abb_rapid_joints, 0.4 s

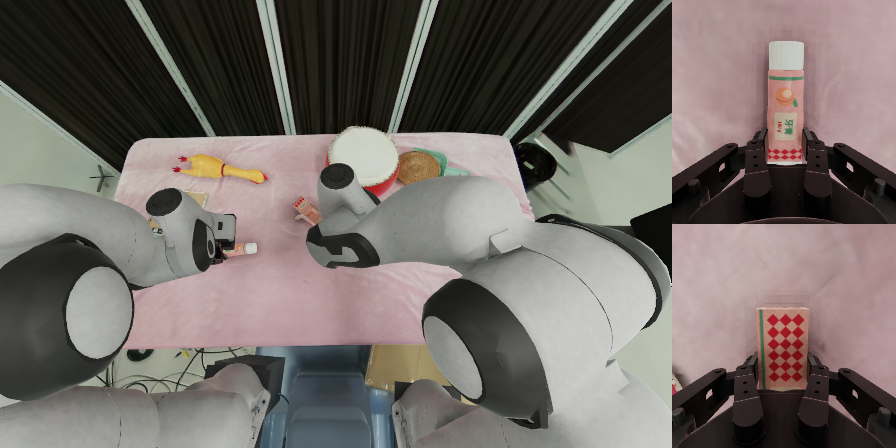R joints 14 25 15 -130 -15 153 120, 459 21 27, 0 0 -100, -83 55 0, 44. L joints 8 10 7 -157 -5 167 56, 376 356 22, 0 0 -100, -99 -14 0, 35. Camera 154 6 857, 37 2 -93, 8 -100 1
T_ROB_R: MoveAbsJ [14.1,25.0,15.2,-129.8,-14.8,153.3,119.7], vmax, fine, tool0;
T_ROB_R: g_MoveTo 44.1;
T_ROB_L: MoveAbsJ [8.0,10.4,6.8,-156.9,-5.1,167.1,56.3], vmax, fine, tool0;
T_ROB_L: g_MoveTo 35.3;

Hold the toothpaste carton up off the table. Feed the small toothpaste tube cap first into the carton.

T_ROB_R: MoveAbsJ [12.0,20.5,17.3,-132.0,-12.9,151.0,116.0], vmax, fine, tool0;
T_ROB_R: g_MoveTo 4.2;
T_ROB_L: MoveAbsJ [6.4,4.7,7.8,-158.2,-1.9,162.8,53.0], vmax, fine, tool0;
T_ROB_L: g_MoveTo 0.2;
